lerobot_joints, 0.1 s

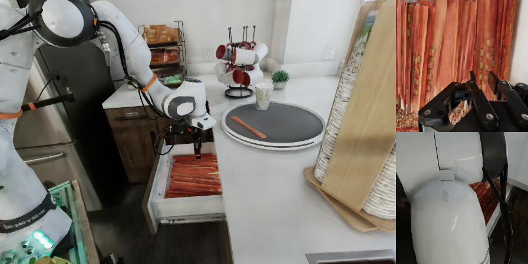R joints 4 32 -3 -116 3 148 36, 590 11 -80, -2 0 -100, 62 79 -1, 28. Camera 194 -595 456, 48 72 -50, 80 -59 -8
{"j1.pos": 4.3, "j2.pos": 32.0, "j3.pos": -3.4, "j4.pos": -116.5, "j5.pos": 3.3, "j6.pos": 148.3, "j7.pos": 36.3, "grip.pos": 32}

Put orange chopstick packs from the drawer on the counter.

{"j1.pos": 5.0, "j2.pos": 32.4, "j3.pos": -4.2, "j4.pos": -115.9, "j5.pos": 2.6, "j6.pos": 148.5, "j7.pos": 37.5, "grip.pos": 33}
